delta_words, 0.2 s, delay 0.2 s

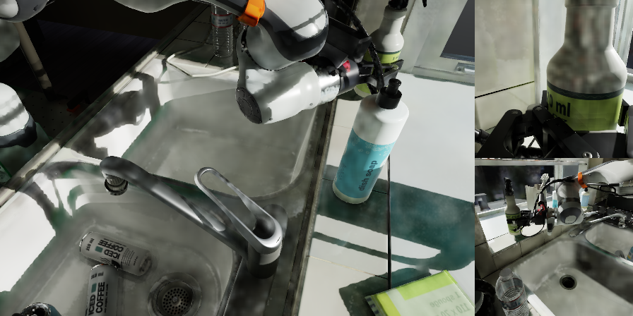R 314 333 625, 85 1 53, 53 0 -85, 67. Camera 515, 1 71 70, 100 -1 0

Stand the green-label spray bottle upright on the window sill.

R right 1 down 11 tipaway 0 close 40
